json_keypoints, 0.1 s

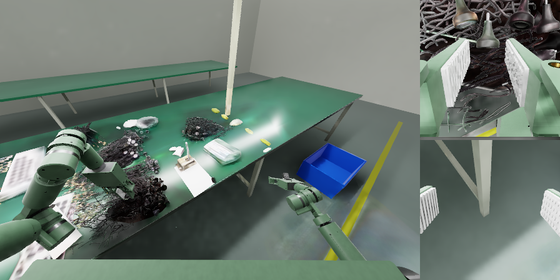R 663 -428 -106, 73 -2 -68, -3 -100 -1, 85. L 430 368 92, 12 1 -99, 6 -100 0, 33. Base. Camera 110 1 648, 79 1 -62, 0 -100 0
{"right": {"points": [575.3, -426.3, -23.9, 664.5, -375.7, -105.4, 661.2, -480.8, -106.4]}, "left": {"points": [416.0, 366.4, 211.3, 432.1, 341.3, 92.0, 428.7, 394.3, 92.2]}, "base": [0.0, 0.0, 0.000]}

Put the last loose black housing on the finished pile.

{"right": {"points": [575.4, -426.3, -24.1, 664.6, -375.6, -105.5, 661.4, -480.8, -106.6]}, "left": {"points": [427.7, 363.4, 212.8, 445.9, 337.1, 94.1, 441.3, 389.8, 93.5]}}
